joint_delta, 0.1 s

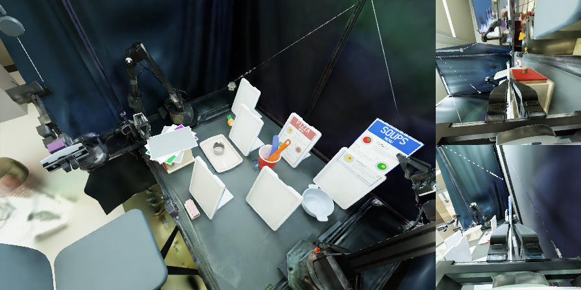R joints -111 15 23 95 110 -109, 372 -382 298, 11 96 25, 96 -4 -27, 1. L joints -113 21 58 79 91 -80, -240 337 119, -21 -98 0, 0 0 -100, 1. Camera -306 -332 772, 37 53 -77, 82 -58 0

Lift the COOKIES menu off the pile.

R501513518488503470499 L500500500500500500499
